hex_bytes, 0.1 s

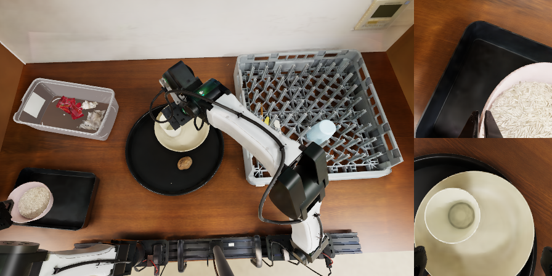R -77 617 341, -30 87 39, 78 -1 63, 91. L -587 678 59, -15 78 61, 95 -6 30, 6. Camera 794, 0 93 37, 100 0 0

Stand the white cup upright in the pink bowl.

7FF7D486680F7F57EA0087FD8057FF7F87FC7FFFFF
